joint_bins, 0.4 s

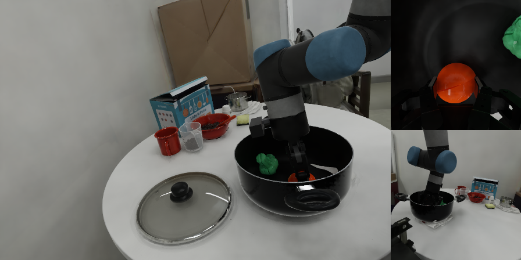R joints -198 -59 134 -150 -88 -49, 377 25 47, -24 12 -96, 47 -85 -22, 51. Camera 206 454 405, 69 -61 -40, -71 -67 -21

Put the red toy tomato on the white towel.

128 121 126 136 128 128 34
